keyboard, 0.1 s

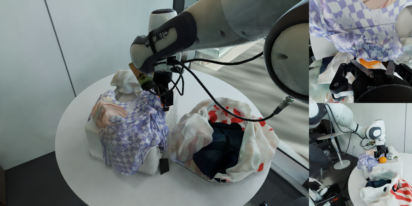R 26 515 609, 1 100 -1, -35 1 94, 88. Camera 706, 0 64 77, 100 0 0

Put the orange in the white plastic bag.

-
